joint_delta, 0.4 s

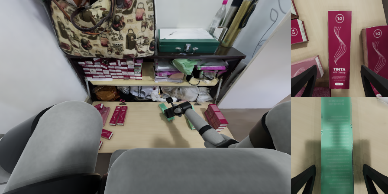R joints -3 16 -20 -89 7 52 -9, 544 -126 39, 45 21 -87, 41 -91 -1, 69. L joints -3 66 -11 -84 -17 -33 -72, 394 398 103, -11 -29 -95, -95 31 2, 65. Torso joints 11. Base. Camera 65 61 718, 70 0 -72, 0 -100 0

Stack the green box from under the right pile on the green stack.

R485474500560480467491501 L500500500500500500500502
